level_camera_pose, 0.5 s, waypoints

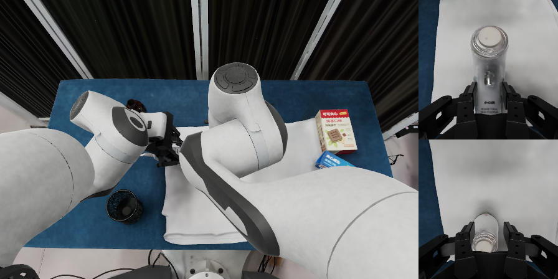R 43 675 245, 0 100 0, 2 0 -100, 42. L -82 744 257, 57 82 -3, -4 0 -100, 34. Camera 857, 0 93 37, 100 0 0
R511669311500600500502500400042 L480686314557582497496500400034

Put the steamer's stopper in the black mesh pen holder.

R511669311500600500501500400042 L484686313557582497496500400000
